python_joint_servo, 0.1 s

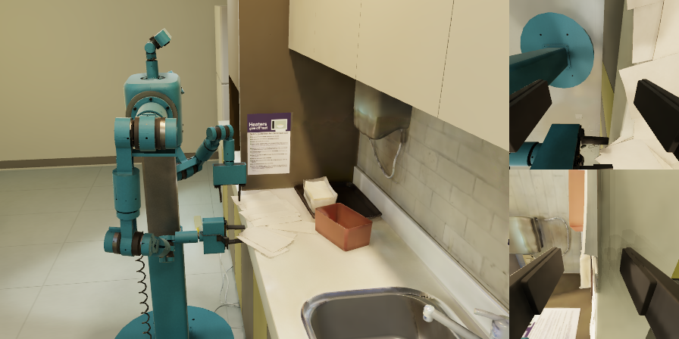R joints 87 -93 12 55 -99 -82 33, 309 -119 5, 100 -1 0, 0 0 -100, 51. L joints 64 112 -39 -100 -13 129 -152, 282 93 68, 0 -7 -100, 100 0 0, 72. Camera 125 -1769 884, 13 93 -34, 99 -14 0
right.servo_j([1.521, -1.627, 0.209, 0.957, -1.726, -1.436, 0.569])
right.gripper.move(0.051)
left.servo_j([1.116, 1.952, -0.686, -1.748, -0.225, 2.253, -2.659])
left.gripper.move(0.072)

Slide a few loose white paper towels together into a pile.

right.servo_j([1.528, -1.628, 0.212, 0.956, -1.722, -1.431, 0.569])
right.gripper.move(0.045)
